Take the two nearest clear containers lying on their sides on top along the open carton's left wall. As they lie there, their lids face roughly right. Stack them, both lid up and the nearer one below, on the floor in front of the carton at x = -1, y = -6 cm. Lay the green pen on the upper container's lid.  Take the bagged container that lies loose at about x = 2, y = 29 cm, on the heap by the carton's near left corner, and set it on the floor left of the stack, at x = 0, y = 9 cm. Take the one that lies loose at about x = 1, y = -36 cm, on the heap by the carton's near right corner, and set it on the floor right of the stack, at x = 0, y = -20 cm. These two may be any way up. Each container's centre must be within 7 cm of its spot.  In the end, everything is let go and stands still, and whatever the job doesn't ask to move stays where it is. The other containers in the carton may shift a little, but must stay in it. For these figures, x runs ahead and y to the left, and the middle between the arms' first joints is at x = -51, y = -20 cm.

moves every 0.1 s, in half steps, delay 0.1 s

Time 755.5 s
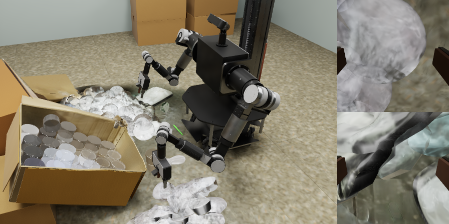C534 R449800749474596490467500594074e515789790 L495804527499600500456500590074e567772531

L502526501
L501528498
L501520498
L502516501
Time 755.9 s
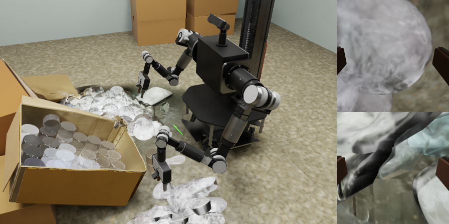C534 R449800749474596490467500594074e515789790 L495810527500600500456500590074e569774531

L502518501
L502512501500498500495
L500504500500498500495
L500500500500500500489
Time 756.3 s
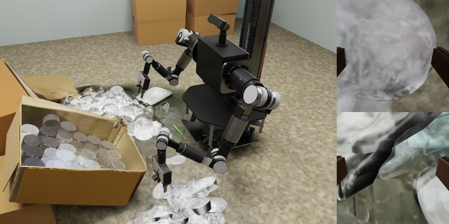C534 R449800749474596490467500594074e515789790 L495813527500600500456500590071e570775531

L500500500500500500489
L500500500500500500489
L500500500500500500489
L500500500500500500489
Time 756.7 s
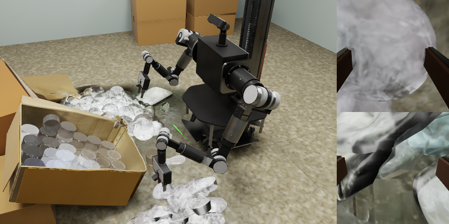C534 R449800749474596490467500594074e515789790 L495813527500600500456500590055e570775531

L500500500500500500489
L500500500500500500489
L500500500500500500489
L500500500500500500489
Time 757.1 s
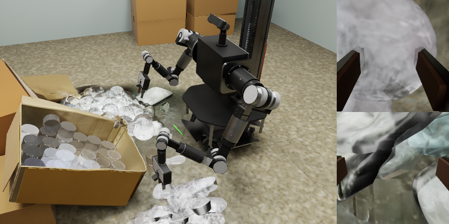C534 R449800749474596490467500594074e515789790 L495813527500600500456500590040e570775531

L500500500500500500489
L500500500500500500489
L500500500500500500489
L500500500500500500489
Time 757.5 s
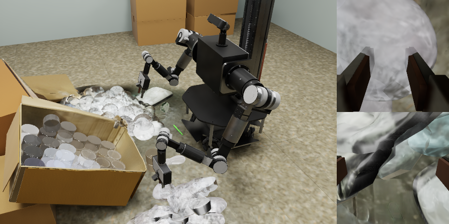C534 R449800749474596490467500594074e515789790 L495813527500600500456500590024e570775531

L500500500500500500489
L500500500500500500491
L500500500500500500493
L500500500500500500495
